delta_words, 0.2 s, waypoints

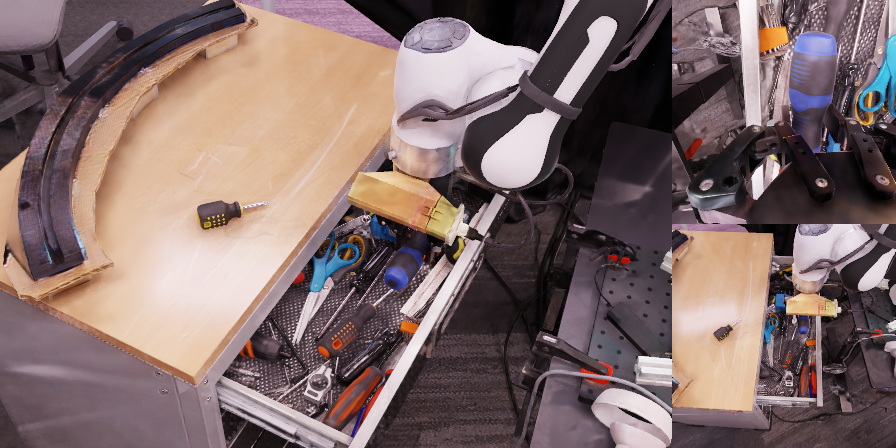R 110 850 774, 0 100 0, -89 0 46, 37. Camera 827, 0 72 69, 100 0 0

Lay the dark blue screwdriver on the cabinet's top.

R left 8 up 27 away 11 tipaway 0 close 36
